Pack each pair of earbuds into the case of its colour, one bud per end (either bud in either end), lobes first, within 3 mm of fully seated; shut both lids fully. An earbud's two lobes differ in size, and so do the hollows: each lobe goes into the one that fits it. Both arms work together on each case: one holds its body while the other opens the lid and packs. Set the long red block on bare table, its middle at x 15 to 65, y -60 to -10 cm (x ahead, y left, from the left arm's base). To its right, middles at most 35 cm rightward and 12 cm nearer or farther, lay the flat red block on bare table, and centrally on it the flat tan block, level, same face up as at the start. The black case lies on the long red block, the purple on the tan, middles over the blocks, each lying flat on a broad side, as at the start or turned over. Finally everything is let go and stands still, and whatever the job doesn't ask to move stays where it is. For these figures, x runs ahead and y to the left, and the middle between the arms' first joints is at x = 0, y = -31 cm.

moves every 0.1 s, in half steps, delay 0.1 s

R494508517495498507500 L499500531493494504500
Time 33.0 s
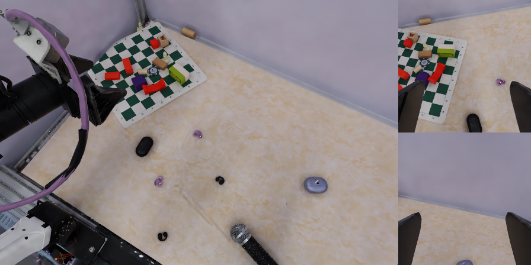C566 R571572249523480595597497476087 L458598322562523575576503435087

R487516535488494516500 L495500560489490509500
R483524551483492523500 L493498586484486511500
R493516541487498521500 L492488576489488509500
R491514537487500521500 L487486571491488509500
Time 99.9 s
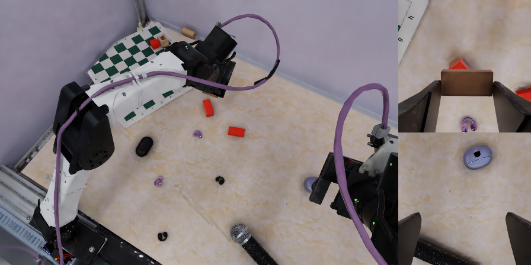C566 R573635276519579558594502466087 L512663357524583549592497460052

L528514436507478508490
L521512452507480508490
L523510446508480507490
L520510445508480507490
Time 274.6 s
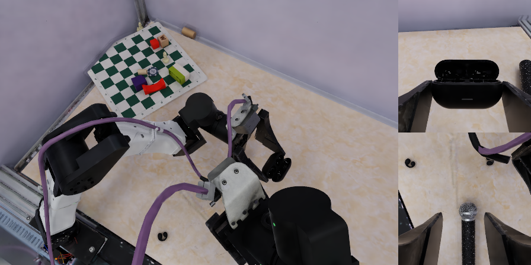C566 R513618261458573554576496565043 L544636289581489442441498419069

R446524539512546514500
R446528544512544514500
R461518545511536512500
R458528544509534509500
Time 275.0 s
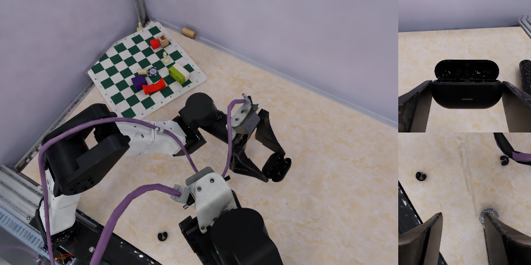C566 R503626260464573559585499553043 L544636289581489442441498419069

R455536543508532507500
R448550538507530505500
R458540535507526505500
R458538532509528504500
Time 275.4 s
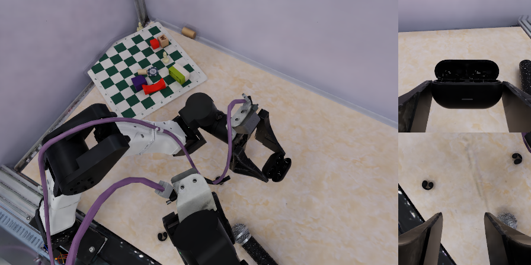C566 R496635260469575559589501545043 L544636289581489442441498419069

R457536529510528506500
R447548525509528504500
R456542524509524504500
R460544522511526503500
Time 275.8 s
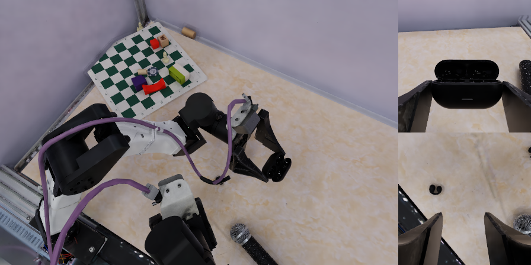C566 R490644259474576559592501539043 L544636289581489442441498419069

R460544518514528504500
R452550513514528504500
R459542513514526504500
R463544512516526505500
